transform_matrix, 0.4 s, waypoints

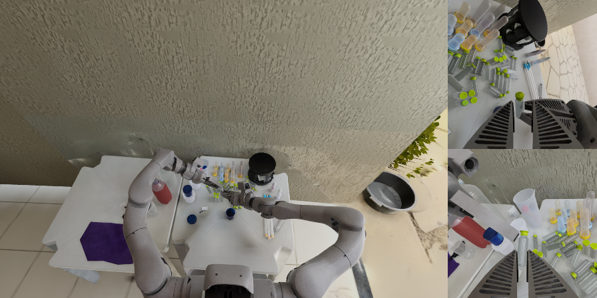R 534 44 200, 51 65 -56, 50 -76 -43, 16. L 561 77 225, -4 -76 -65, -28 -62 73, 32. Camera -72 -3 1317, 64 4 -76, 4 -100 -2
right matrix: 0.704 0.496 0.508 0.534 0.063 -0.756 0.651 0.044 0.707 -0.427 -0.564 0.200; gripper: 0.016
left matrix: 0.959 -0.281 -0.043 0.561 -0.214 -0.618 -0.757 0.077 0.186 0.735 -0.653 0.225; gripper: 0.032

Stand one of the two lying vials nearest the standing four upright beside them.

right matrix: 0.700 0.504 0.506 0.532 0.065 -0.751 0.657 0.043 0.711 -0.427 -0.558 0.201; gripper: 0.013
left matrix: 0.959 -0.281 -0.044 0.559 -0.216 -0.617 -0.757 0.062 0.185 0.735 -0.652 0.213; gripper: 0.033
